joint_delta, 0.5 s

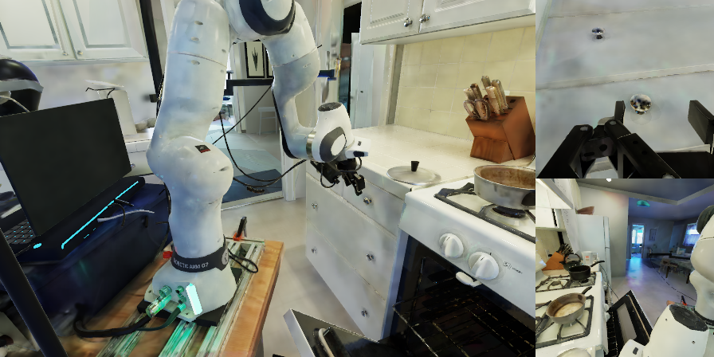R joints 53 17 -2 -140 -7 183 29, 359 473 -61, 26 34 -90, -54 83 16, 58. Camera 294 -442 350, -25 89 -38, 97 25 -6

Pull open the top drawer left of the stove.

R505639479594500590504494
